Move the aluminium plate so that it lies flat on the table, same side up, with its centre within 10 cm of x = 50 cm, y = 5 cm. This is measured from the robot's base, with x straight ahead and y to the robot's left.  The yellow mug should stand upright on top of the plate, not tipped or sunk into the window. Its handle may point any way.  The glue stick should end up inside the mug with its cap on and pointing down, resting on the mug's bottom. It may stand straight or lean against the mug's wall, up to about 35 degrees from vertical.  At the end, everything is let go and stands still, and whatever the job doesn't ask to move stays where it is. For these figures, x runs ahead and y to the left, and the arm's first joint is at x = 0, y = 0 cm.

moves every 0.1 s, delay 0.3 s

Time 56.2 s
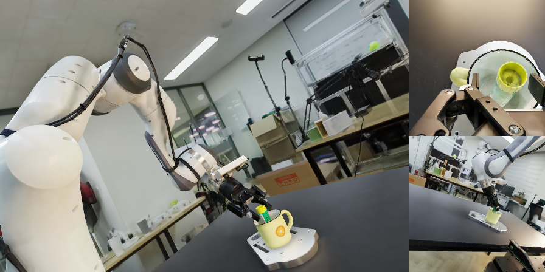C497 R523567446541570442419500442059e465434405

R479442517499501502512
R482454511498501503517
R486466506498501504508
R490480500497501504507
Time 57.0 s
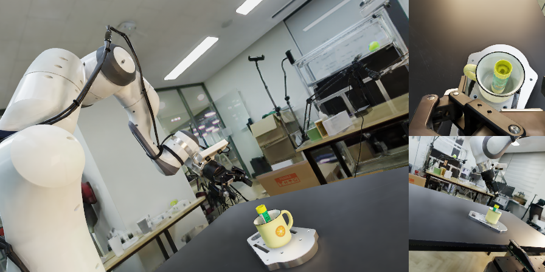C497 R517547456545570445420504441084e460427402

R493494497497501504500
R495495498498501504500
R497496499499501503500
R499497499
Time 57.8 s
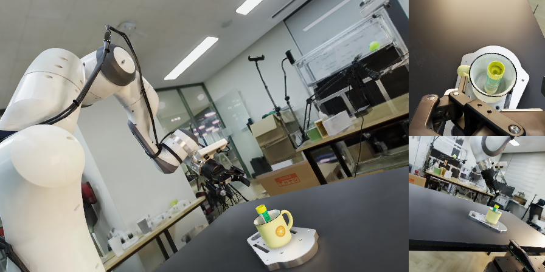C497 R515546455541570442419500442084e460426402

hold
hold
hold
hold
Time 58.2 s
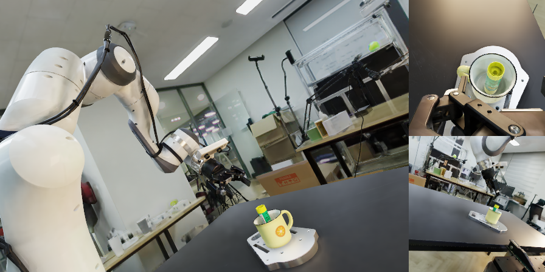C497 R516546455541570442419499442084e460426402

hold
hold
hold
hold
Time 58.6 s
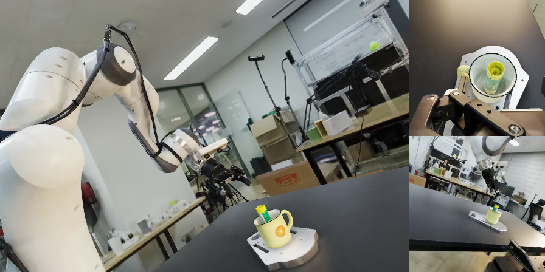C497 R516546455541571442419499442084e460426402

hold
hold
hold
hold
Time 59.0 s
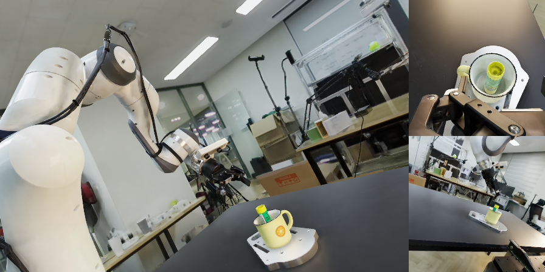C497 R516546455541571442419499442084e460426402

hold
hold
hold
hold
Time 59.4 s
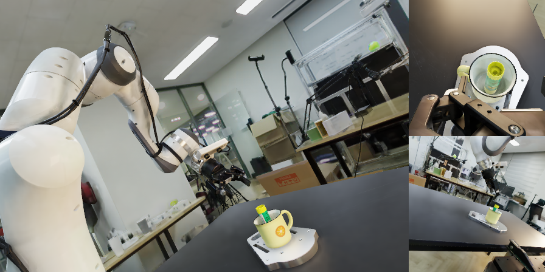C497 R516546455541571442419499442084e460426402

done
